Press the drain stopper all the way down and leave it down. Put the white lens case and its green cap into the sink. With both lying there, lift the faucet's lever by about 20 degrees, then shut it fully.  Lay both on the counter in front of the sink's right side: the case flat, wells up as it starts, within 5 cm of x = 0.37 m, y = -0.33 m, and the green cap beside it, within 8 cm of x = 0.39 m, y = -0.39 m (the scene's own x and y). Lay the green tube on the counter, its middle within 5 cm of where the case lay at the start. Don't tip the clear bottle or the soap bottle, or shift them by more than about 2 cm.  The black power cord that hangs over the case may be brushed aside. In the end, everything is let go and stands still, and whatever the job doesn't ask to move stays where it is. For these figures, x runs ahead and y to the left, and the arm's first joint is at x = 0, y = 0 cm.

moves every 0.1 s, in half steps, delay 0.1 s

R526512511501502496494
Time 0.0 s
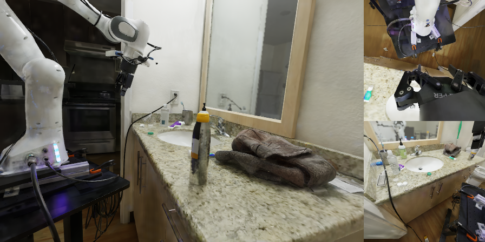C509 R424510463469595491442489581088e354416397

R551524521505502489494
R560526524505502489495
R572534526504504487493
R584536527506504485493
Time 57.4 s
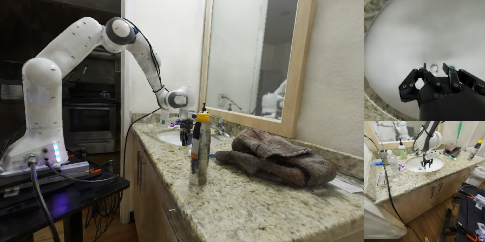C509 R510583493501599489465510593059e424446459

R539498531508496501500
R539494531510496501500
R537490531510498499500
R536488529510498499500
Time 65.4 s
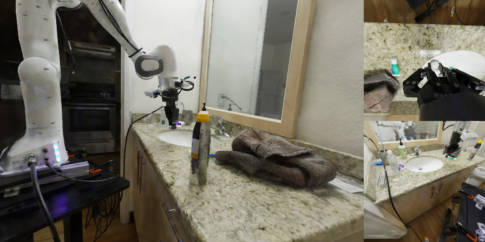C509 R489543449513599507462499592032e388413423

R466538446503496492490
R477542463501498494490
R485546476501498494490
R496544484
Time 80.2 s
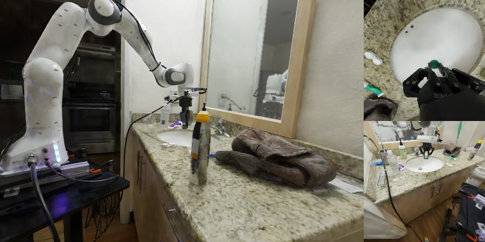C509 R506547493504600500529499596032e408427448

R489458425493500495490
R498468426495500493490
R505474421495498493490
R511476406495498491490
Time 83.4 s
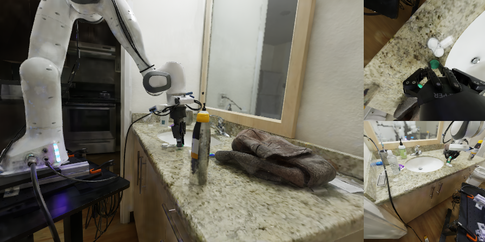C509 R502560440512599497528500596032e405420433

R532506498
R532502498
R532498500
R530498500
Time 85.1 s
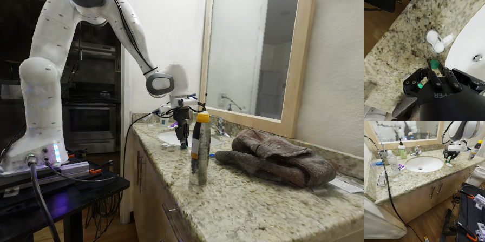C509 R506561440514599496529500596031e408422435

R498496500500500500519
R498496500500500500519
R498494500500500500519
R498494500500500500512
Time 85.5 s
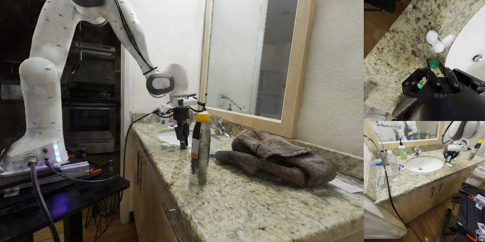C509 R506560440514599496529500596048e408421434

R500460498500486502507
R499426496501474506500
R515408478499460510509
R531400459500452512505
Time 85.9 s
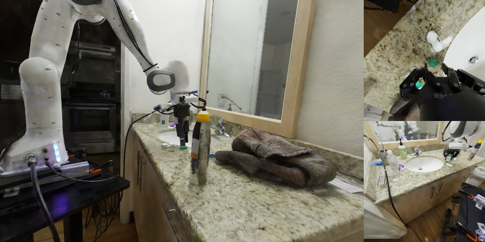C509 R506552440510599498516500599056e405420431

R548432437500452512509
R558470427497456510500
R563504429497460510500
R552522452497472508500
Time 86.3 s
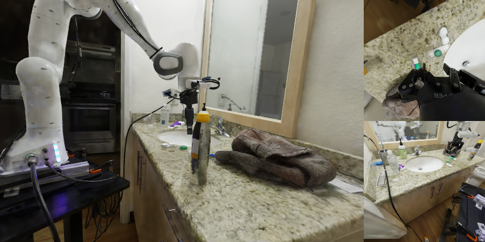C509 R512542430506600501497500600063e404419428

R551534463497476506500
R550536471497480506500
R548534471497482506500
R546530471499484504500
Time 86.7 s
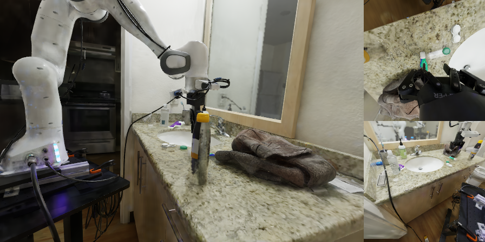C509 R517544424503600501486500599063e409421428

R541526474499488504500
R535524479499490504500
R532524483498492502500
R531522488498492502500
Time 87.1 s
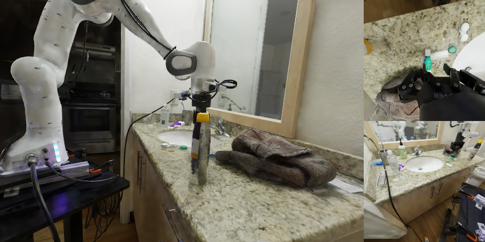C509 R520545420501600501480499598063e414424428

R529524488498492502500
R528524486498492502500
R525522488498494502500
R521522493
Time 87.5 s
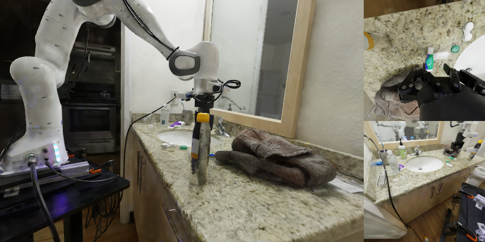C509 R522546418500600501477499597063e416425428

R518520498
R514520500
R512520500
R512520500
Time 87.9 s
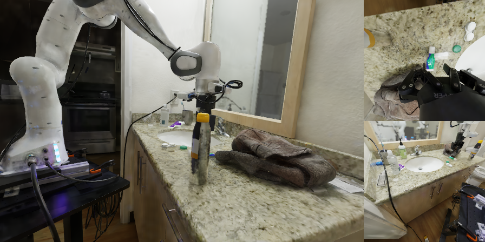C509 R523546418499600500476499597063e417426428

R512518498
R510512499
R508506499
R504500499
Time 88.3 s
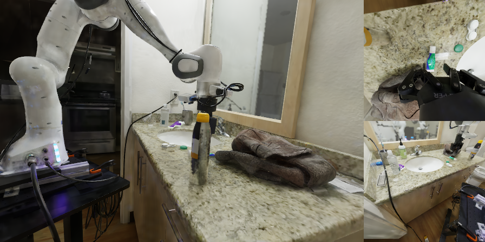C509 R524549418499600500476500597063e419427428

hold
hold
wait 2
R498518498500508498500
R497534496500516498500
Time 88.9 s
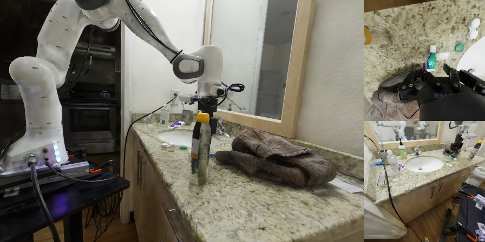C509 R525549418499600500476500597063e419428428

R495538497500518500500
R493546495500518500500
R494544497498516500500
R494540497498514500500
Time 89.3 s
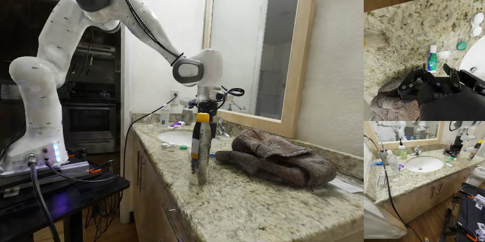C509 R525554418500600501482499598063e421429429

R494530499498512500500
R494526501500508500500
R494524501500506500500
R494524501
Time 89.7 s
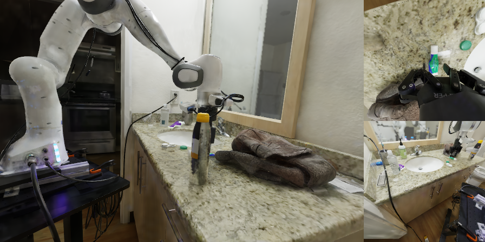C509 R525557417499600501485499599063e423431429

R494522499
R494524499
R494524501
R494520501
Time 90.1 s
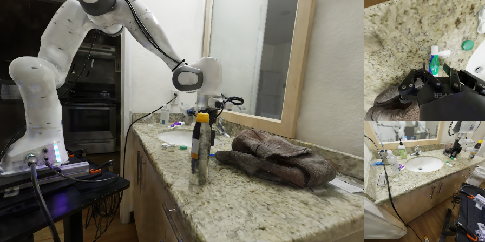C509 R525560417499600501486499599063e424432429

R494514501
R494510501
R494506499
R494504499
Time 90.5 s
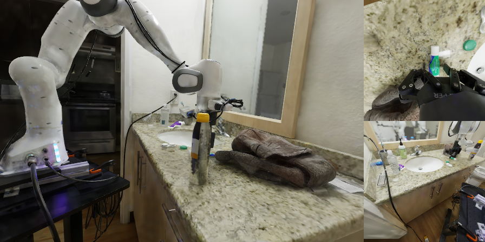C509 R525561417499600501486499599063e425432429

R496504501
hold
hold
hold
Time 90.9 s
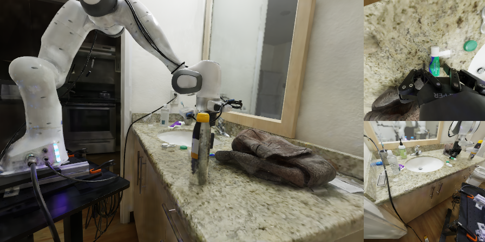C509 R524562417499600501487499599063e425432429

hold
hold
R500498498498500500460
R500498498498500500460
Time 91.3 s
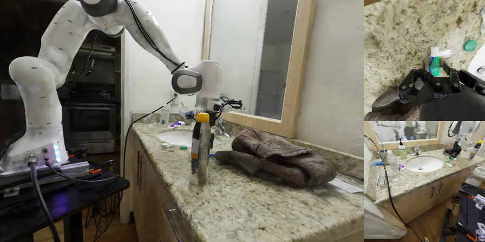C509 R524562417499600501487499599062e425432429

R500498498498500500460
R498498498498500500460
R500498498498500500463
R498498498498500500470
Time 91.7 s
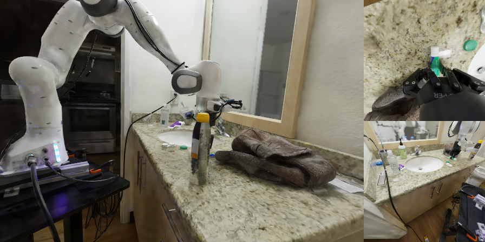C509 R524562417499600501487499599035e425432429

R498498500498498500471
R498464500498504500471
R498428500498508500490
R486392516500514500490
